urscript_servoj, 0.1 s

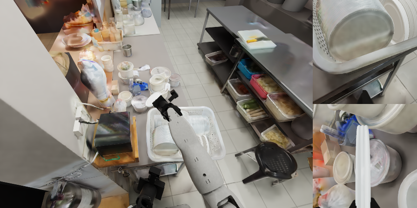R joints -7 2 15 92 -67 -17 -38, 679 -36 252, 82 20 -53, -34 -57 -75, 10. L joints -24 36 -41 -126 21 26 -23, 306 25 204, 72 -41 -56, -50 -87 0, 0. Torso joints -42. Base. Head -8 53. Camera 166 49 896, 61 -9 -79, -15 -99 0
servoj([-0.1268, 0.0387, 0.2565, 1.6005, -1.1773, -0.3048, -0.6593]) # right
rq_move(226) # right
servoj([-0.4151, 0.6368, -0.7083, -2.1956, 0.3701, 0.4524, -0.4096]) # left
rq_move(255) # left
set_torso([-0.042])
set_base([0.000, 0.000, 0.0000])
set_head([-0.1432, 0.9170])

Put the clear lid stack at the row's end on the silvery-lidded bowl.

servoj([-0.1653, 0.0672, 0.2822, 1.5282, -1.2229, -0.2378, -0.6383]) # right
rq_move(245) # right
set_base([0.000, 0.000, -0.0003])
set_head([-0.1432, 0.9150])
